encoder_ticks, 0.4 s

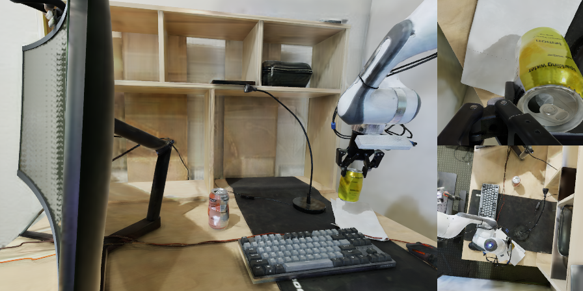R joints -18 26 0 -111 0 155 -2, 663 -208 161, 27 -8 -96, 30 95 0, 63. Camera 18 385 363, 98 -16 -14, -16 -99 2
1849,2347,2048,781,2051,3807,2029,63

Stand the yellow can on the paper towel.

1832,2445,2042,889,2056,3784,2023,62
